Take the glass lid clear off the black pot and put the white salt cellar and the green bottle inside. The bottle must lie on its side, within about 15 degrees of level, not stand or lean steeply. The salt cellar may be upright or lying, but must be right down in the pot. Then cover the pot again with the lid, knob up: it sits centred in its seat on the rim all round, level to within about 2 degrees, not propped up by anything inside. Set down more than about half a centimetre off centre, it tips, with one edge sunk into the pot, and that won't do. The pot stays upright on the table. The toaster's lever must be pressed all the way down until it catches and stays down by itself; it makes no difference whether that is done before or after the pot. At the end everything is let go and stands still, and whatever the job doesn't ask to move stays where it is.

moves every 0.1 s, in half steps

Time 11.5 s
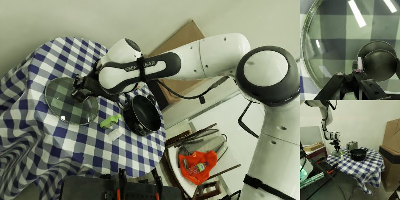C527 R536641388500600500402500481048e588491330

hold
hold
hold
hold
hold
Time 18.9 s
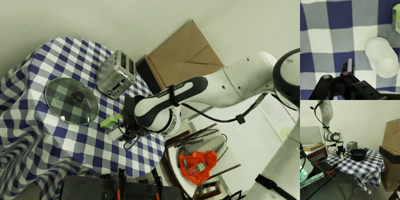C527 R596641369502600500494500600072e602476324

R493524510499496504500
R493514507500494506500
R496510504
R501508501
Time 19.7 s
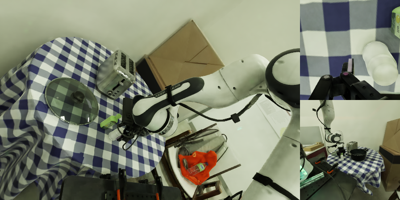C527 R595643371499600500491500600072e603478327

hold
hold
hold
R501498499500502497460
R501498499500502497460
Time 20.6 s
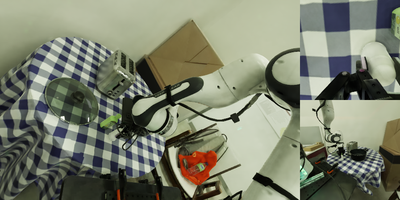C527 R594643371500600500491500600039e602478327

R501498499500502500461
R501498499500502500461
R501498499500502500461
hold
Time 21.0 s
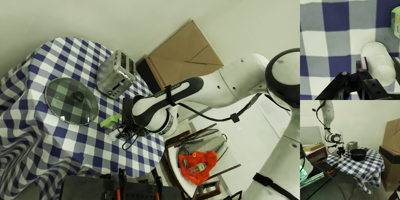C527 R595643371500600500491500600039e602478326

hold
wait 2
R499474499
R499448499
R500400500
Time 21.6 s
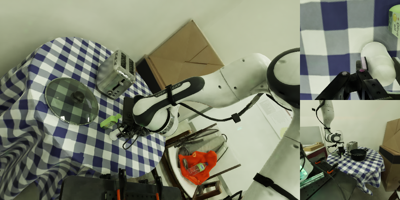C527 R595641372500600501492499600039e603476324

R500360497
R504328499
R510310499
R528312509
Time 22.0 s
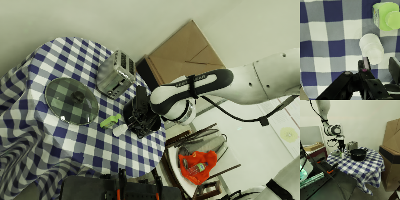C527 R596620375501600501492499600029e607464309

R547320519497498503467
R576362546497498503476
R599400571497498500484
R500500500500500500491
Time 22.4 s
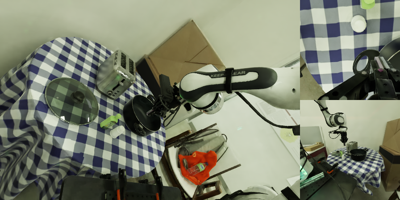C527 R605599381498600501494498600000e618455296

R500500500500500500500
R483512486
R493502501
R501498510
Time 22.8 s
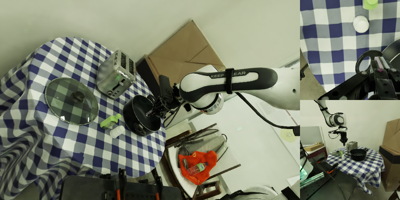C527 R604600379498600500494500600000e618455296

R501498510
R489518503501498499540
R477538494501498499540
R465578484500496497540
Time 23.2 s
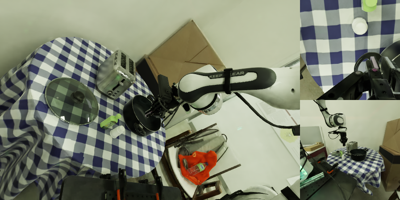C527 R602602379498600501493498600017e617456298

R456612476500496497540
R465636479499496496540
R477648486499496496540
R494648497497496497533
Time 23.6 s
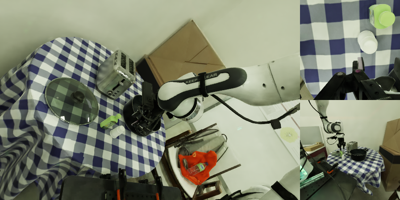C527 R595619375499600502493498600052e608462308

R503642509497496497524
R506624517499496499516
R504608518500496500507
R500586517
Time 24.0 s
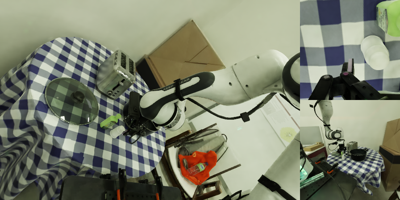C527 R596636375500600501493499600072e603473321

R499570513
R497546511
R497526508
R497514508
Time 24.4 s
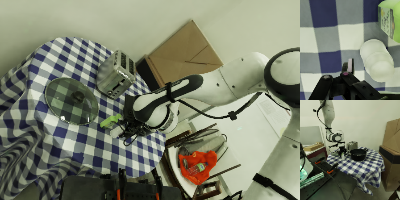C527 R596642375501600501493499600072e602478326

R497508506
R499506504
R500508503
R500508503
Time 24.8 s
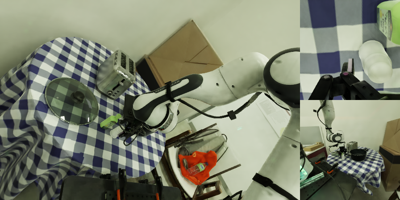C527 R596642376500600502492498600072e602479327

R500506503
R500506500
hold
hold
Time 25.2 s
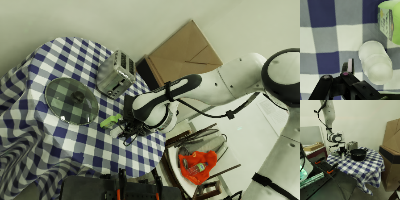C527 R596643376500600501491499600072e602479327

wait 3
R501506499
R501514496
R501514496
R503512497
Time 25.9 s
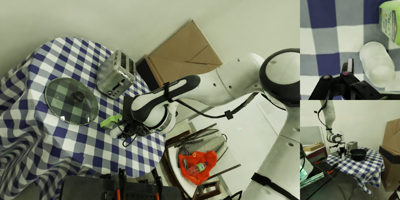C527 R596644376500600501492499600072e602480328

R501506499
hold
hold
hold
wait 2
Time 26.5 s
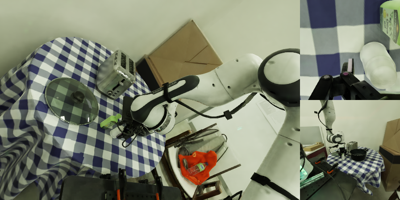C527 R596645376500600501492499600072e602481329

R500500500499500499460
R500500500499500499460
R500500500499500499460
R501500499497500500460
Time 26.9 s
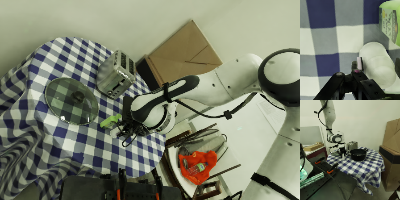C527 R596645376500600501492499600045e602481329

R501500499497500500460
R501500499497500500460
R501500499497500500461
R501502499499500499461
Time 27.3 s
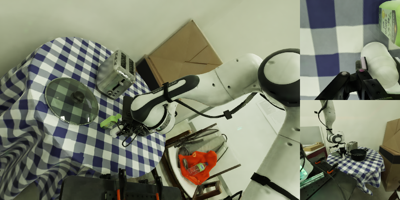C527 R596645376500600501492499600040e602481329

R501500499
R500500497
R500500497
R501500496
R501472496
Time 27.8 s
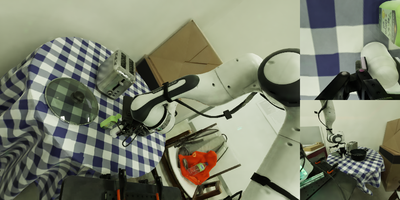C527 R596645376500600501491499600040e601480328

R501444496
R501394499
R500346500
R507310501
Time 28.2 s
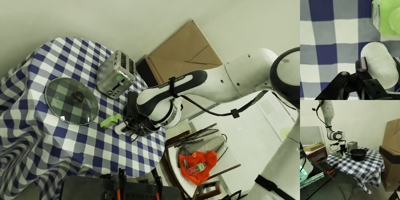C527 R597634379502600500490500600040e601474321

R513290499
R537298509
R558314522500504506490
R590374549500504506490
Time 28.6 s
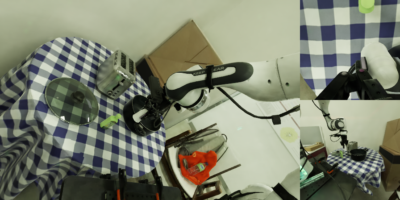C527 R602607384501600500491500600040e611460305

R613428574
R625496596
R629546608
R624584614
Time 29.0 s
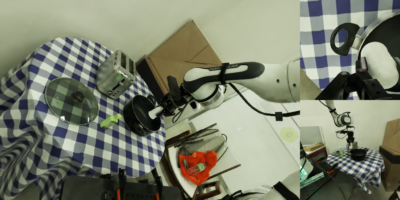C527 R621601396498600501493499600040e616461307

R617608618
R608624618
R605630621
R588640607
